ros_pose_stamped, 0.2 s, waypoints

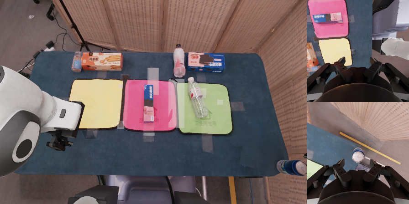R 269 -655 165, 0 0 -100, -88 -47 -1, 85. L 320 249 296, -5 1 -100, -100 1 5, 85. Camera 241 -27 842, 34 3 -94, 8 -100 0
right_pose: {position: {x: 0.2691, y: -0.6548, z: 0.1649}, orientation: {x: -0.859, y: 0.513, z: -0.001, w: 0.002}}
right_gripper: {position: 0.0849}
left_pose: {position: {x: 0.3202, y: 0.2491, z: 0.2964}, orientation: {x: 0.702, y: -0.712, z: -0.020, w: 0.014}}
left_gripper: {position: 0.0849}

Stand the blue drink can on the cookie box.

right_pose: {position: {x: 0.2685, y: -0.6543, z: 0.1626}, orientation: {x: -0.859, y: 0.513, z: -0.001, w: 0.002}}
right_gripper: {position: 0.0846}
left_pose: {position: {x: 0.3201, y: 0.2491, z: 0.2963}, orientation: {x: 0.702, y: -0.712, z: -0.020, w: 0.014}}
